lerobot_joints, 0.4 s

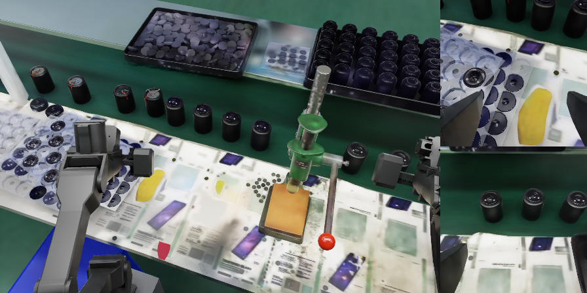R joints 1 70 75 -44 0 0, 354 -277 285, 77 1 -64, 1 -100 0, 86. L joints 21 45 45 -39 4 3, 251 366 206, 74 22 -63, 28 -96 -1, 61. Camera -188 -36 891, 61 21 -77, 32 -95 0
{"right_j1.pos": 0.9, "right_j2.pos": 70.2, "right_j3.pos": 74.7, "right_j4.pos": -44.4, "right_j5.pos": 0.1, "right_j6.pos": -0.3, "right_grip.pos": 100, "left_j1.pos": 21.4, "left_j2.pos": 45.3, "left_j3.pos": 44.8, "left_j4.pos": -38.9, "left_j5.pos": 3.5, "left_j6.pos": 3.1, "left_grip.pos": 71}

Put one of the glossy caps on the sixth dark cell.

{"right_j1.pos": 0.9, "right_j2.pos": 70.2, "right_j3.pos": 74.7, "right_j4.pos": -44.4, "right_j5.pos": 0.1, "right_j6.pos": -0.3, "right_grip.pos": 100, "left_j1.pos": 44.9, "left_j2.pos": 34.4, "left_j3.pos": 29.6, "left_j4.pos": -34.8, "left_j5.pos": 5.1, "left_j6.pos": 4.6, "left_grip.pos": 72}
